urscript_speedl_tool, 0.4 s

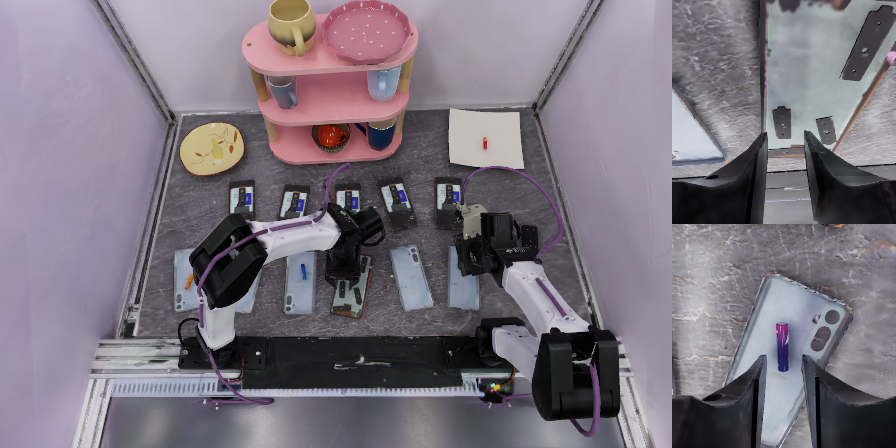R 281 955 378, -14 85 50, 96 0 26, 27. L -25 958 330, 0 100 1, 100 0 -8, 28. Camera 989, -4 89 46, 100 4 0

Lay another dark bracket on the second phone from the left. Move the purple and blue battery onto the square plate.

speedl(in_tool([-0.008, -0.001, 0.014, 0.00, 0.00, 0.00]), a=5) # right
rq_move(171) # right
speedl(in_tool([0.000, -0.001, 0.016, 0.00, 0.00, 0.00]), a=5) # left
rq_move(169) # left
